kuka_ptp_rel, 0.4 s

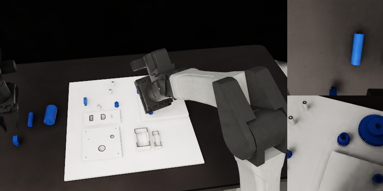R joints 16 114 78 -15 0 0, 463 -113 40, 61 19 -77, 29 -96 0, 31. L joints 6 132 121 -73 0 0, 431 294 68, 11 1 -99, 10 -99 0, 27. Camera -121 10 706, 69 -12 -71, -16 -99 0

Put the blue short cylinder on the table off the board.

R: PTP_REL {A1 -0.08, A2 0.01, A3 -0.06, A4 0.21, A5 0.02, A6 -0.12}
R: GRIP(31.6)
L: PTP_REL {A1 -0.02, A2 -0.04, A3 -0.08, A4 0.07, A5 0.00, A6 -0.02}
L: GRIP(27.0)
